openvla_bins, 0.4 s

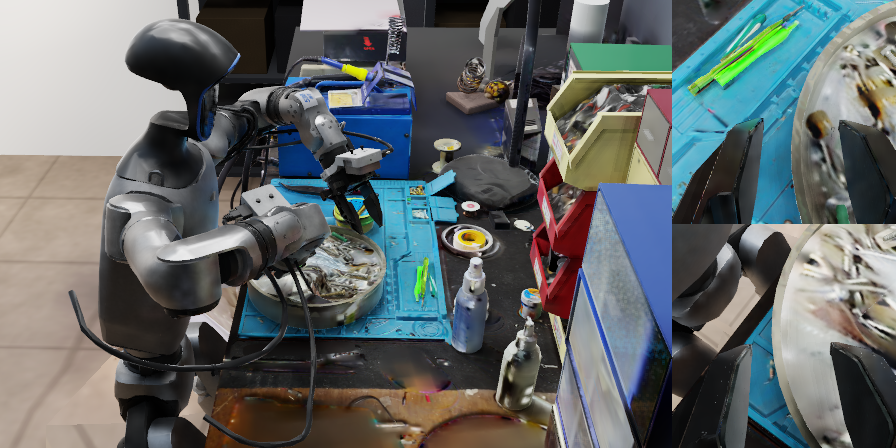R -101 63 1080, -38 34 86, 82 -31 48, 33. L 51 0 1201, 45 88 -16, -80 32 -51, 34. Camera 729, 0 -84 -54

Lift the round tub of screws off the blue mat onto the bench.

122 129 133 131 125 128 102 126 128 129 132 127 131 103
